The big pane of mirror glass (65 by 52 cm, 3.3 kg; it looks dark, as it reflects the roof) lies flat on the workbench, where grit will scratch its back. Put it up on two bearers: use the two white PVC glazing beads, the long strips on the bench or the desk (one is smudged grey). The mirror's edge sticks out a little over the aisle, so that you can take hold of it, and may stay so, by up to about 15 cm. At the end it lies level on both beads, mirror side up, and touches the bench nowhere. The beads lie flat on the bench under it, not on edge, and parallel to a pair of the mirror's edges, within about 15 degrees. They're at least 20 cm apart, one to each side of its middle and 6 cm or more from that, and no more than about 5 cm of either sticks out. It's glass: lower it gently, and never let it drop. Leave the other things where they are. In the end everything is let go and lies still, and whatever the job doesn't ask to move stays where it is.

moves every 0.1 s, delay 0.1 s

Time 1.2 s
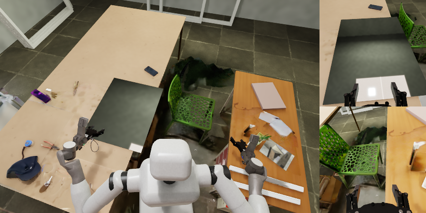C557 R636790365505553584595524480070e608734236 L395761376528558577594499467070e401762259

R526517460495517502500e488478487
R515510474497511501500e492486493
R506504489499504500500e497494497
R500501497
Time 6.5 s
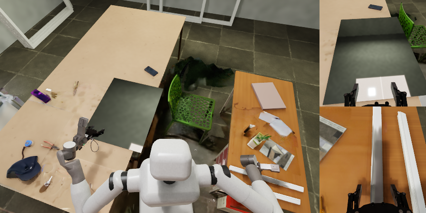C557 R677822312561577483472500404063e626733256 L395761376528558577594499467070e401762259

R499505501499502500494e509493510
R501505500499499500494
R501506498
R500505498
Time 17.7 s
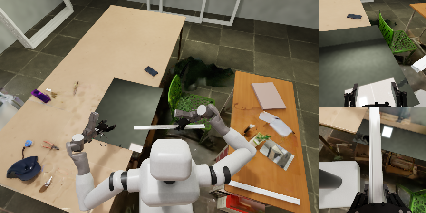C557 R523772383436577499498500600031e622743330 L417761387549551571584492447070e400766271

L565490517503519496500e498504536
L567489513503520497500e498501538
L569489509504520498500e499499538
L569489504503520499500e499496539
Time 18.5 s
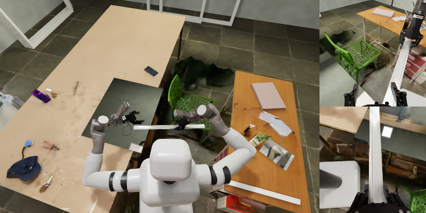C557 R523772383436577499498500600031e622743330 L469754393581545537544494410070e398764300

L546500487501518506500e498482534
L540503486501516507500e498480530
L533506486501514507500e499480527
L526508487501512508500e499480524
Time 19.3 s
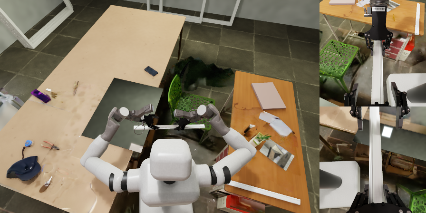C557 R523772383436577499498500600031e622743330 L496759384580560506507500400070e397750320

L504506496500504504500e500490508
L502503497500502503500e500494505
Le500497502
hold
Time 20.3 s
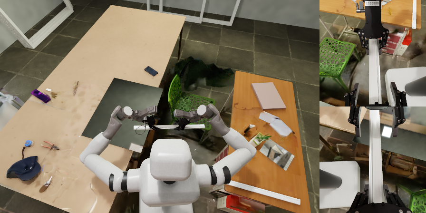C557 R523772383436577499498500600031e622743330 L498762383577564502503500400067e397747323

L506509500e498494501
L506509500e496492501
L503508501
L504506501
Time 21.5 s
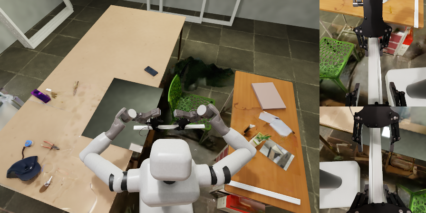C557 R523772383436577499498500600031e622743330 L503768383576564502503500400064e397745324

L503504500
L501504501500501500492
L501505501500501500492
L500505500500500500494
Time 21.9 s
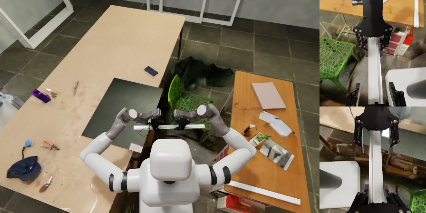C557 R523772383436577499498500600031e622743330 L504770383576564502502500400060e397746325

L501505500
L500505500
L500503500500500499460e498496500
L500501501500500499460e498496500
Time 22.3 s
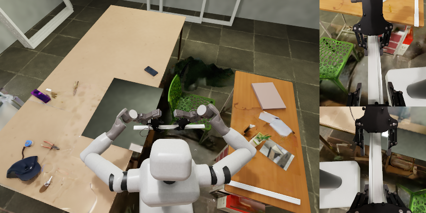C557 R523772383436577499498500600031e622743330 L504771383577564501502500400051e397746324

L499500502500499500460
L500500501500499500470
L500500501500500500470
L500500501500500500470
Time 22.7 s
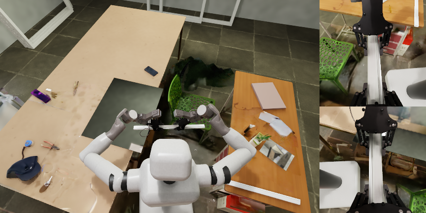C557 R523772383436577499498500600031e622743330 L504772383577564501502500400031e397745324

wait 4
R500501499500499500523
R500500499500499500523
R500500500499500500520
hold
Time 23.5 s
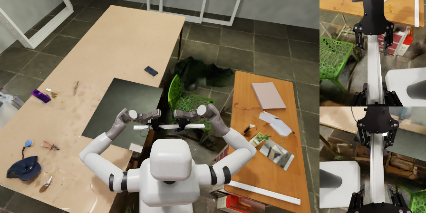C557 R523772383436577498497500600049e622743330 L504772383577564502502500400031e397745324

hold
hold
hold
R510485500500500500516
R521471500500500500516
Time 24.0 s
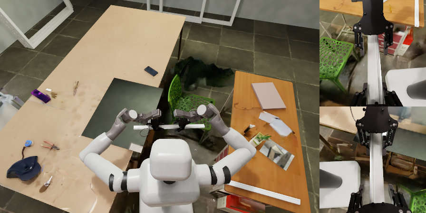C557 R523771383436577498497501600055e622742330 L504772383577564502502500400031e397745324

R529465505501506500512
R530468506501512500500e521471480
R531471504501514500500e522469475
R534473505501515498500
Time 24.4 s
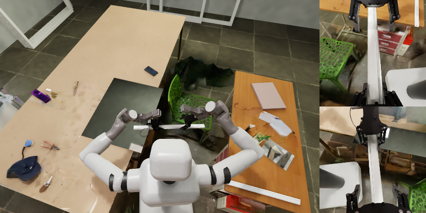C557 R534758383435576503507502600070e628735326 L504772383577564502502500400031e397745324

R521484504501509499500
R507494502502503500500
hold
hold
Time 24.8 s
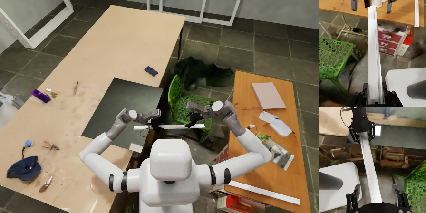C557 R540753384436576511517501598070e632729320 L504772383577564502502500400031e397745324

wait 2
R499500501e500501501
R495499502501501502500e499503501
R490499504502501504500e498507500
R486499505502502507500e498512499
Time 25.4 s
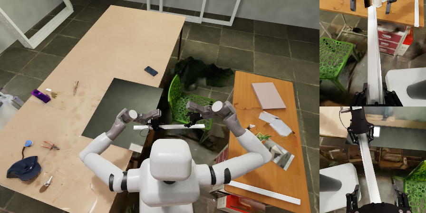C557 R539753385435575513519499598070e632731320 L504772383577564502502500400031e397745324

R482499507503503510500e497515497
R481498508503504512500e497518495
R481497509503506513500e496521493
R484495512503509515500e495523490
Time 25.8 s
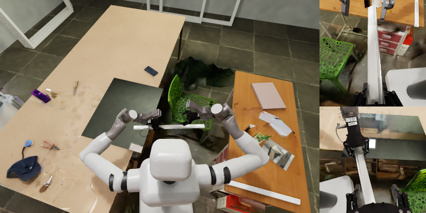C557 R533751388427566519523498597070e631735319 L504772383577564502502500400031e397745324

R488494514501511516500e495525486
R495495516500514517500e495525483
R503495519499517517500e495525478
R513499520497520516500e495524474
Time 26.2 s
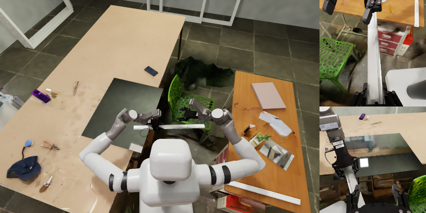C557 R529747397418544537542503591070e629746312 L504772383577564502502500400031e397745324

R523502521496522516500e495522470
R533507520495524515500e495519466
R543514518493525513500e495515464
R549520513491525511500e495511463
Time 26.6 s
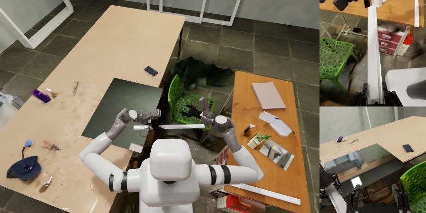C557 R540746407427529562568519571070e627754301 L504772383577564502502500400031e397745324

R554524509490526509500e495507464
R555527504490525507500e495504465
R553528498490523505500e496501467
R550528494490520503500e496498470
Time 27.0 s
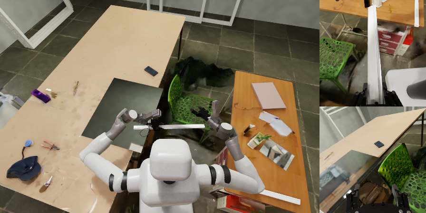C557 R562755411450531581585536539070e626756287 L504772383577564502502500400031e397745324

R545525491491517502500e497497474
R537521491493514502500e497496478
R527516491495511501500e498497484
R516511494496506501500e499498490
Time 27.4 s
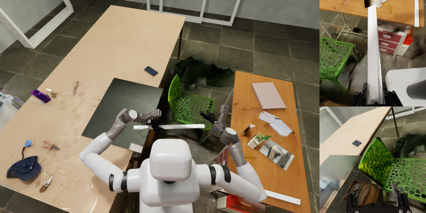C557 R579764409469539586590541514070e625755278 L504772383577564502502500400031e397745324

R505504497e499499496
R502502499
hold
hold
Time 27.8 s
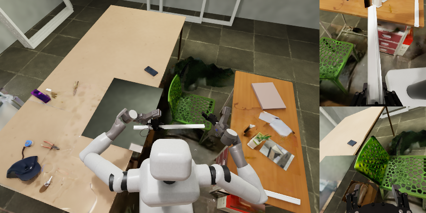C557 R581765408471541586590542510070e625755275 L504772383577564502502500400031e397745324

hold
R508505499499503500500e498501496
R527517496497512502500e494502488
R554534488494523505500e489503475
R578554470489533507500e483501463
R598572445484541508500e478496454
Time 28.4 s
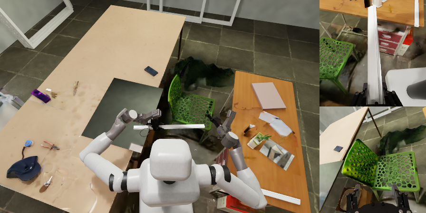C557 R598774405491545589588546486070e622755269 L504772383577564502502500400031e397745324

R608582412479548507500e474489448
R565552437486529503500e483491468
R561549417485530502500e481486467
R580555371479545501500e474477457
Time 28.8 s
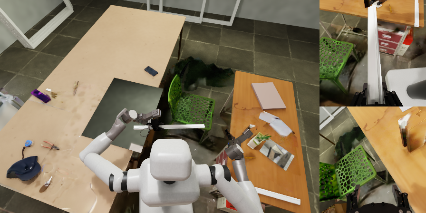C557 R633800378531564570562542434070e614752252 L504772383577564502502500400031e397745324

R554541401483532501500e481482470
R540527395483529500500e482479473
R544521361480539499500e476471468
R527515399485527499500e482478477
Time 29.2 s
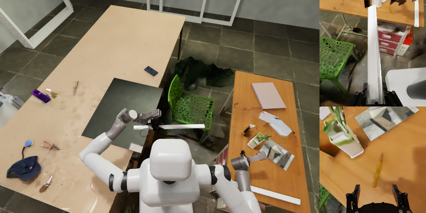C557 R658815332558577527518520404070e606745240 L504772383577564502502500400031e397745324

R515503414488521498500e485480483
R512497409488524498500e484478483
R508497424489519499500e487482487
R503498471496507499500e495492495
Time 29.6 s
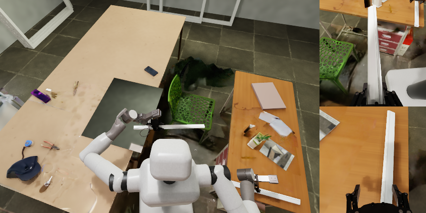C557 R666816294563577491484502401070e600736231 L504772383577564502502500400031e397745324

R500500494
hold
hold
hold
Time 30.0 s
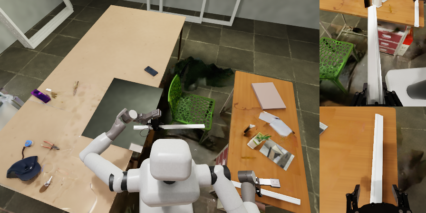C557 R666816290563577487480500402070e599734230 L504772383577564502502500400031e397746324

hold
L500499501e500501500
L501498501500499499490e501503499
L501495503500498497490e502507496
L501493504500498495490e503512494
L501491505500497493490e504516492
L500490507499496492490e505519490
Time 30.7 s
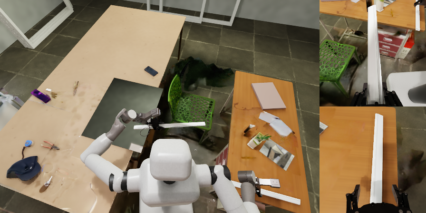C557 R666816290563577487480500402070e599734230 L504770384579561503504501400031e397748323

L497490509499495491490e506521488
L493489511499494489490e507523484
L488490513499492489490e507525480
L481492516498490489490e508526477
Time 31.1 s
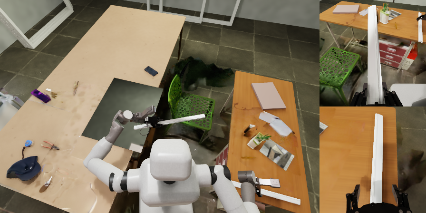C557 R666816290563577487480500402070e599734230 L503765387586550509510500401031e400756319

L474495517497488489490e509527473
L466500518497486489490e510527468
L457505517496484489490e510526464
L448511516496483490490e510523460
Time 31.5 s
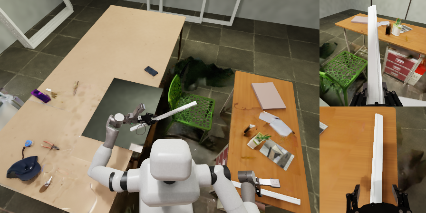C557 R666816290563577487480500402070e599734230 L491762395590536525528494404031e404767307

L439518513495481492490e511520457
L431525508494479493490e512518453
L423531501493478495490e512514450
L417537492492477497490e512509448
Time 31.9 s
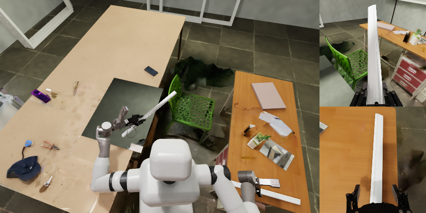C557 R666816290563577487480500402070e599734230 L466769399584528547552485416031e409775290

L412540483492476499490e512505447
L408543472491476501490e512500446
L407542462490477503490e512495448
L407540452489477505490e512491449
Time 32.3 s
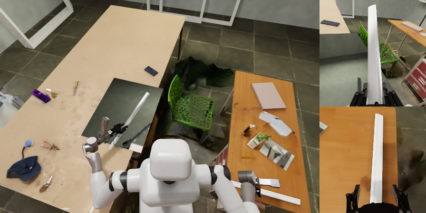C557 R666816290563577487480500402070e599734230 L431784390565534568576476439031e415776269

L409537443489478507490e512487450
L413531435489479508490e512483453
L417524430488480509490e511480456
L424517427488482510490e510478460
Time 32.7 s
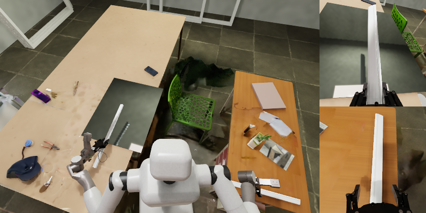C557 R666816290563577487480500402070e599734230 L395797367538550578592478469031e420771251

L431509427489484510490e510477464
L439502429489486510490e509477468
L446497434490487510490e508477472
L455493441491489509490e508478476
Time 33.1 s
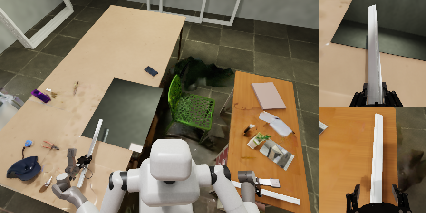C557 R666816290563577487480500402070e599734230 L370800338514565575599488492031e424763237

L463492449492491508490e506481481
L472491459493493507490e505484485
L480493469495495505490e504488490
L489495482497498503490e502493494
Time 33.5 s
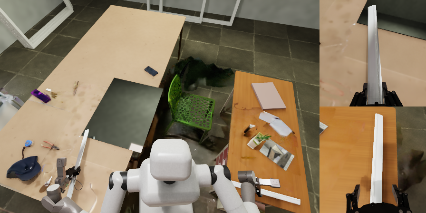C557 R666816290563577487480500402070e599734230 L357796320498573569600498505031e427756230

L496498492e500497498
L499500497
L499500498
hold
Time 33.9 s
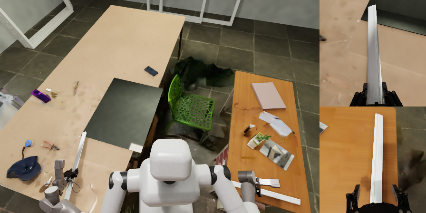C557 R666816290563577487480500402070e599734230 L355795317496574567600500506031e427755229

hold
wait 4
R500501500500500500492 L500502499
R499503500500501500492 L499503498500501500490
R498504500500501500495 L499504497501501499490e496486493
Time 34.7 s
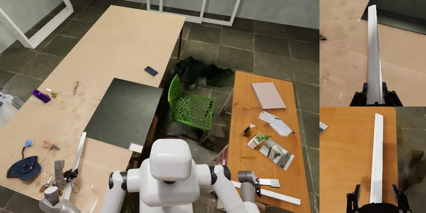C557 R666816290563577487480500402065e598735230 L355796316496574567600500505031e427754229

R498505500e494512501 L500505498501502499490e495482491
R498504500e493513501 L500507495
R497505500500502501500 L500506496
R498505500 L499504498501501500490
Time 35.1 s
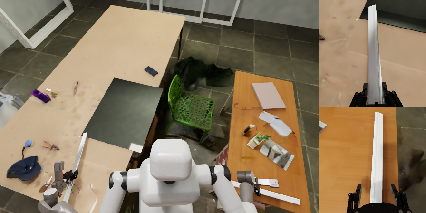C557 R665818290563576487479500402063e597737230 L354797315498573568600500503031e426750227

R499505501 L499504498e495485494
R499505500500501500500 L500505498501502499490e494482493
R498504501 L500507494
R498504501499502500500 L500506496500501499490
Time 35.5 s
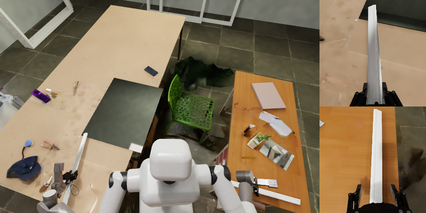C557 R664820290562577486478500403063e597739231 L354798314499572569600500501031e424746225

R498504500 L500504498501502500490
R499505501e498507502 L500504498e495489497
R499505500e497506501 L500504498501501499490e494487497
R498505500500501500500 L500506496499502499490
